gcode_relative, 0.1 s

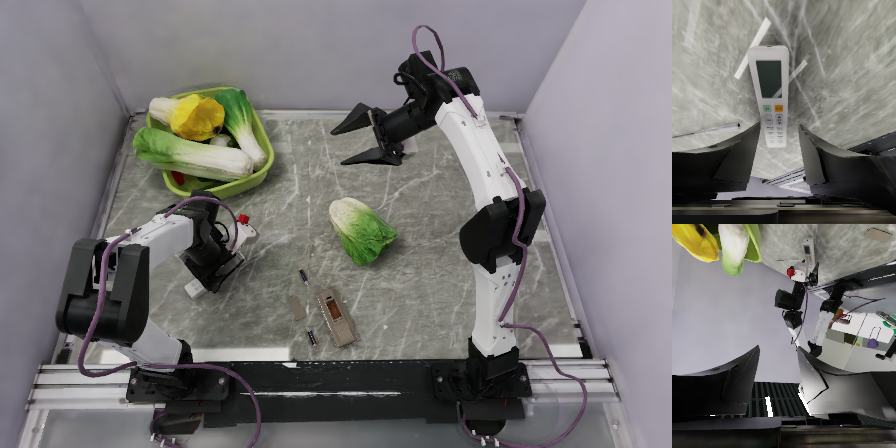R 367 -22 322, -6 79 -61, -90 -31 -32, 62. L 232 278 25, 10 -13 -99, -75 -66 1, 61. Camera -191 19 969, 51 -3 -86, -1 -100 3

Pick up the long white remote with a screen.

T1 G91 G1 X0.0 Y0.0 Z0.0 A0.0 B0.0 C0.0 S61.2
T2 G91 G1 X-0.4 Y-0.2 Z0.3 A0.0 B0.0 C0.0 S61.6
